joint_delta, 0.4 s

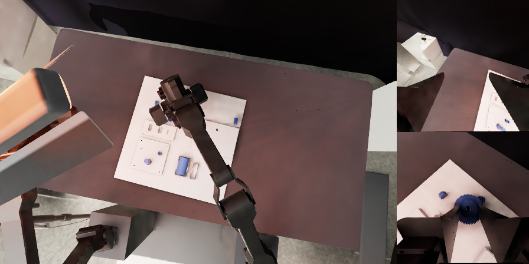R joints 35 137 117 -39 -1 -1, 479 84 56, 41 30 -86, 59 -81 0, 30. L joints 18 74 80 -45 1 0, 351 363 302, 74 23 -63, 31 -95 2, 86. Camera 221 -38 965, 17 3 -98, 13 -99 -1

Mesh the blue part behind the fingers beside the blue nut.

R498500489510491485494
